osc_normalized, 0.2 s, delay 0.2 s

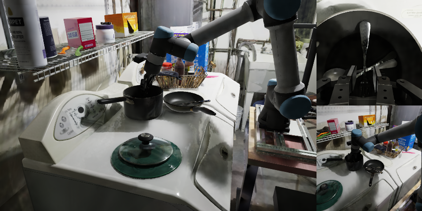R 604 269 102, 34 -1 -94, -1 -100 0, 26. Camera 182 1233 467, 32 -87 -38, -94 -34 0

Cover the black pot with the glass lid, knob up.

[0.001, -0.001, 0.074, 0.000, 0.056, 0.000, -0.55]
